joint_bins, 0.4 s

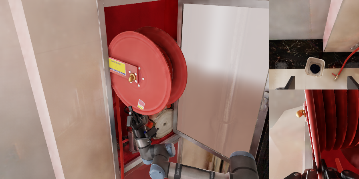R joints -57 -83 -94 -113 -80 -197, 544 -156 1447, 39 4 92, 24 -97 -6, 11. L joints -45 -52 -112 -87 71 43, 366 344 1039, 45 -1 -89, -2 -100 0, 87. Camera -286 477 2069, 70 -56 -44, -64 -77 -4

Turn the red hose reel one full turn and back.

128 128 128 128 128 128 31 128 128 128 128 128 128 255
